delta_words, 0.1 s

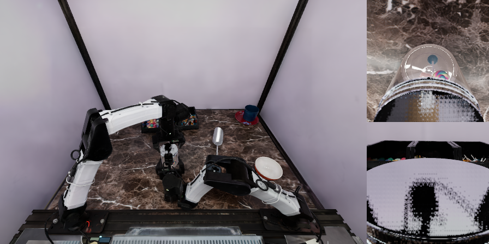R -71 611 432, -11 1 99, 99 -2 11, 85. L -69 539 444, -1 100 -1, 97 1 24, 94. Camera 651, 0 64 76, 100 0 0

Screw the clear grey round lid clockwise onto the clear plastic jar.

R tipaway 0 close 40 L left 3 down 4 ccw 1 open 1
